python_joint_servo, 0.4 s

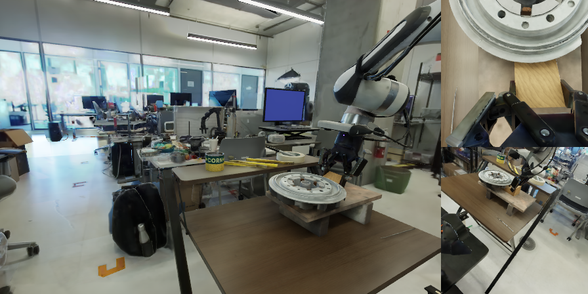R joints -10 53 -3 -81 28 127 56, 701 -81 117, 2 35 -94, 100 6 4, 61. Camera 243 530 358, 89 -40 -20, -40 -91 2
arm.servo_j([-0.171, 0.919, -0.059, -1.415, 0.489, 2.218, 0.975])
arm.gripper.move(0.061)

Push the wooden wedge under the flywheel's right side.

arm.servo_j([-0.125, 0.896, -0.058, -1.469, 0.498, 2.258, 0.997])
arm.gripper.move(0.021)
